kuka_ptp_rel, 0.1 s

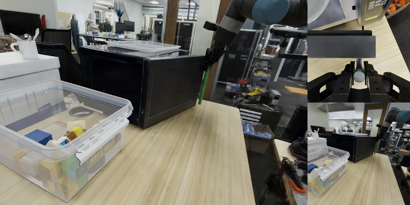R joints -233 -86 113 -132 -80 -33, 461 -323 211, 28 -9 -96, -32 -95 0, 14. Camera 378 414 332, 36 -84 -41, -90 -43 10

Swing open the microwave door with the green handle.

PTP_REL {A1 -0.13, A2 -0.87, A3 0.92, A4 -0.18, A5 -0.24, A6 0.93}
GRIP(0.0)
